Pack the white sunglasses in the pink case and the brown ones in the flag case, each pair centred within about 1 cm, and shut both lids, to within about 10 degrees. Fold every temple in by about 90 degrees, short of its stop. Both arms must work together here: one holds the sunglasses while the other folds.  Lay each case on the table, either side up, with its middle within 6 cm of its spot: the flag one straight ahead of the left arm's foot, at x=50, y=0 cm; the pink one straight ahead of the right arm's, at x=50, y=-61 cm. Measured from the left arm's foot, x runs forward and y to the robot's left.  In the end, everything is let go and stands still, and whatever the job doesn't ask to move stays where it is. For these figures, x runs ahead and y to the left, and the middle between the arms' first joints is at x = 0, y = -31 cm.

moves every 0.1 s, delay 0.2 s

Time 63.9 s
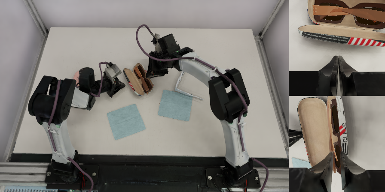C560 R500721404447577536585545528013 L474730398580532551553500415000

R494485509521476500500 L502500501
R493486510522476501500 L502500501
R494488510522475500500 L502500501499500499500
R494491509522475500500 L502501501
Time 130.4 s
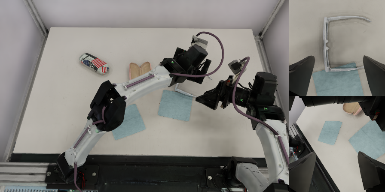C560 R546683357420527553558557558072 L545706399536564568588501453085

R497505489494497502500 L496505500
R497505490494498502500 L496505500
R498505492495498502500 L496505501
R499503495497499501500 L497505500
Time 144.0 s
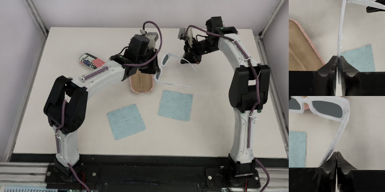C560 R537708413422560517522500598000 L512705401555562555583463458004

R465495476506499503500
R462496490506500503500
R465496500506502502500
R476492508507503502500
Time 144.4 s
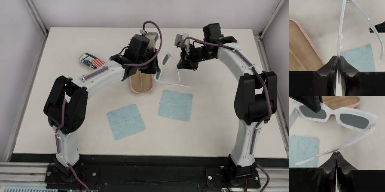C560 R529706403420558518519496598000 L512705401555562555583463458004

R486489511507504501500
R496473500506504501500
R503459487506504501500
R500457472505503501500
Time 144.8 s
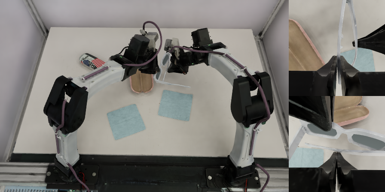C560 R521709401420557518519495598000 L512705401555562555583463458004

R496461462505502501500
R493474465503502501500
R488489466
R485496471501503500500
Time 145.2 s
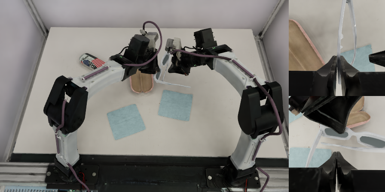C560 R520699392420556521519492598000 L512705401555562555583463458004

R487497478502503500500
R481495480504503501500
R478494483506504502500
R479496486505504502500
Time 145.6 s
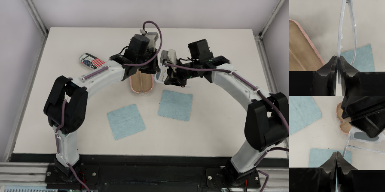C560 R516701380420558517518495598000 L512705401555562555583463458004

R476500485505504502500
R474501488506505502500
R481499494506506502500
R486502500506505503500
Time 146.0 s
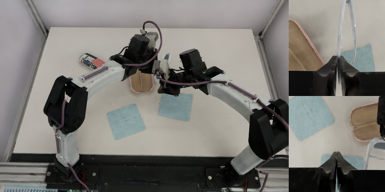C560 R509703371420558517517495598000 L512705401555562555583463458004

R493503508506506504500
R498509512506505504500
R501513513505505503500
R513501520506504503500
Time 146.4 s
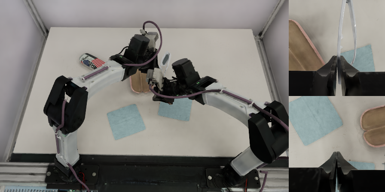C560 R505708366421559517517494598000 L512705401555562555583463458004

R525491526506504503500
R536483530505503503500
R532482525505501503500
R525480526504498502500
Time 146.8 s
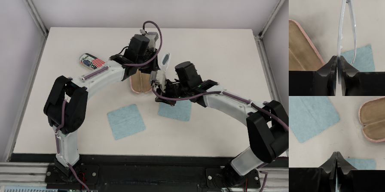C560 R509712368421558521521494598000 L512705401555562555583463458004

R517475532505496503500
R509475530506495503500
R513482535504496502500
R516491533501497501500
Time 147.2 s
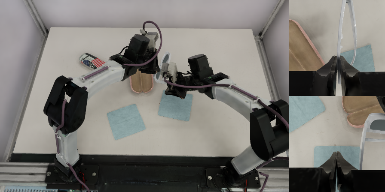C560 R518708376422557524524492597000 L512705401555562555583463458004

R512493527501497501500
R510493533
R506496532
R502494532501497501500
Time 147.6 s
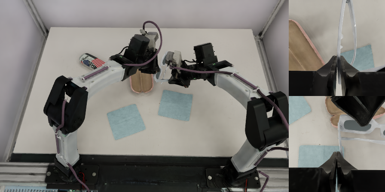C560 R521705385421556524523491597000 L512705401555562555583463458004

R499495532502498501500
R497495526
R495495524503499502500
R495495521503499502500
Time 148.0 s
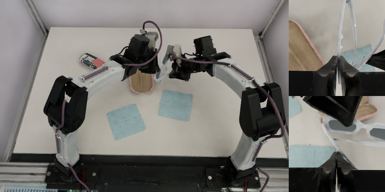C560 R522706393421557522522492597000 L512705402555562556583464458004

R495495518503499502500
R494494518503499502500
R494494518503499502500
R494494518503499502500
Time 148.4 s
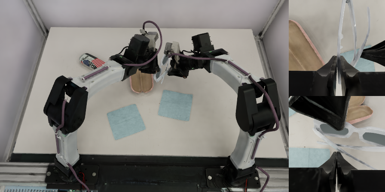C560 R521707397421557522522493597000 L512705402555562556583464458004

R494495516
R494495515
R495495512
R495494510
